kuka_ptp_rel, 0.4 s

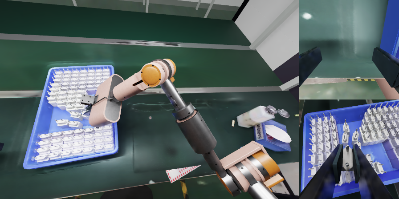R joints 153 -98 -122 -56 58 84 -44, 536 76 164, 9 66 -75, 99 -14 -1, 13. L joints -115 -86 102 -111 -13 131 -19, 458 405 98, 3 -3 -100, 2 -100 3, 78. Camera 346 -63 572, 47 -17 -86, -13 -98 13

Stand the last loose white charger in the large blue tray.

R: PTP_REL {A1 0.46, A2 -0.58, A3 -0.08, A4 0.91, A5 -0.12, A6 -0.34, A7 -0.05}
R: GRIP(0.0)
